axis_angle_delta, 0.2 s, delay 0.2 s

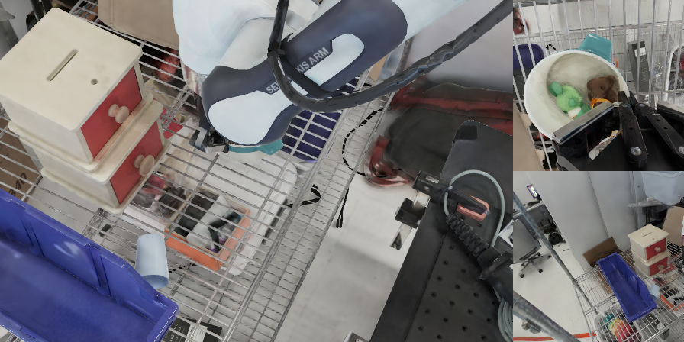R 654 -37 50, 0 0 -100, 1 100 0, 5. Camera 356 389 864, 25 -43 -87, -87 -49 0

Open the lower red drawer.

position: -0.7 -0.3 -0.4; rotation: 0.21 0.23 0.95 1.6; gripper: 3.0
